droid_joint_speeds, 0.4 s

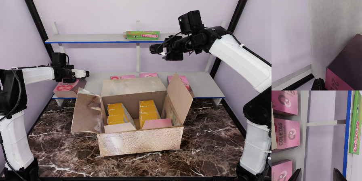R joints 34 109 123 -48 0 -76, 460 -132 351, 72 42 -56, 59 6 81, 45. L joints -2 115 88 -9 -2 89, 575 388 151, 80 0 -59, -59 -1 -80, 0. Camera -173 0 653, 76 1 -65, 0 -100 -1

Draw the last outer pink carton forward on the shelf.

[-0.25, -0.07, -0.45, 0.35, -0.09, -0.22, 0.50, -0.01, -0.26, -0.35, 0.09, -0.02, 0.00, 1.00]
